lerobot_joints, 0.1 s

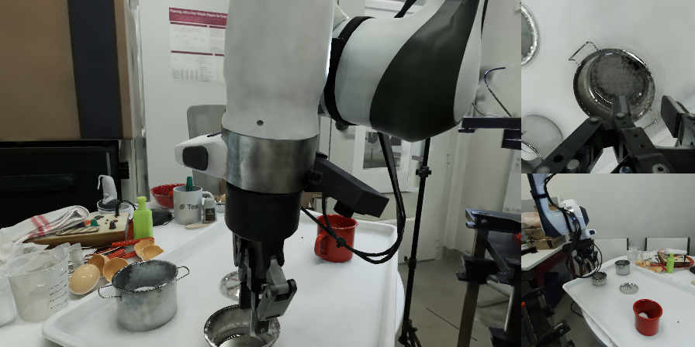R joints 9 33 10 -130 -53 160 25, 477 190 96, 12 -13 -98, -67 72 -18, 36. Camera 345 485 323, 38 -90 -20, -92 -39 1
{"j1.pos": 9.3, "j2.pos": 33.5, "j3.pos": 9.6, "j4.pos": -129.9, "j5.pos": -53.2, "j6.pos": 160.5, "j7.pos": 25.0, "grip.pos": 41}

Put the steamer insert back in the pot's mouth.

{"j1.pos": 12.3, "j2.pos": 33.4, "j3.pos": 7.5, "j4.pos": -130.2, "j5.pos": -57.0, "j6.pos": 161.3, "j7.pos": 28.0, "grip.pos": 42}
